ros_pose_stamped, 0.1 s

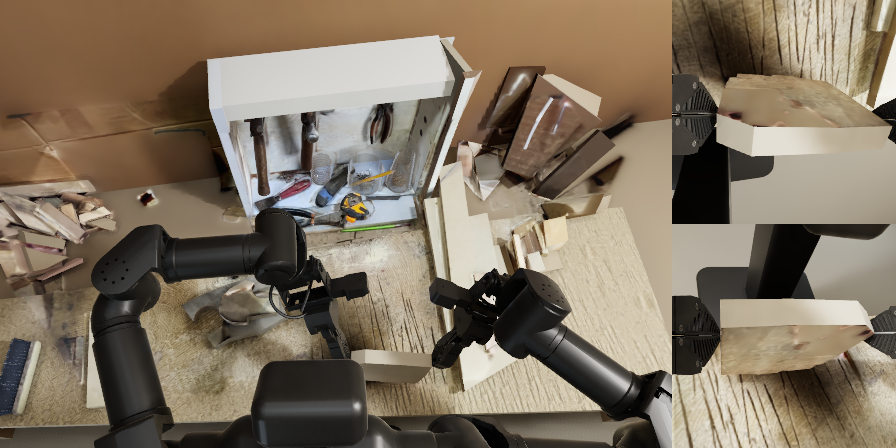R 207 -266 161, -36 40 -84, 90 -9 -43, 0. L 223 -65 155, -44 -31 -84, -89 6 44, 0. Camera -30 -35 1223, 48 -2 -88, -2 -100 1
right_pose: {position: {x: 0.2073, y: -0.2664, z: 0.1613}, orientation: {x: -0.740, y: -0.612, z: 0.012, w: 0.279}}
right_gripper: {position: 0.0000}
left_pose: {position: {x: 0.2235, y: -0.0650, z: 0.1547}, orientation: {x: 0.683, y: -0.675, z: -0.048, w: 0.276}}
left_gripper: {position: 0.0000}

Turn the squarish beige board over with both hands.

right_pose: {position: {x: 0.2045, y: -0.2627, z: 0.1634}, orientation: {x: -0.734, y: -0.615, z: 0.012, w: 0.286}}
left_pose: {position: {x: 0.2233, y: -0.0745, z: 0.1615}, orientation: {x: 0.679, y: -0.675, z: -0.039, w: 0.286}}
